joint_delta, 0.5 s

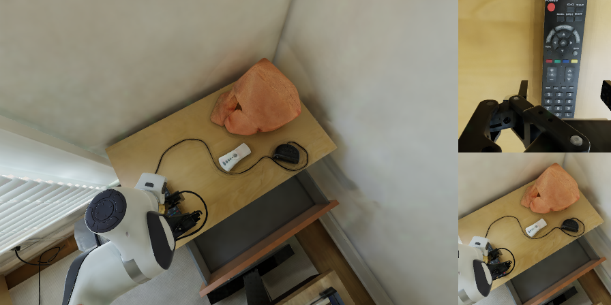R joints 35 25 -25 -118 17 141 -6, 581 114 71, 0 0 -100, -11 99 0, 80. Camera 490 -70 750, 24 -13 -96, -47 -88 0

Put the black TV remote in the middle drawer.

R479546523528517517491501
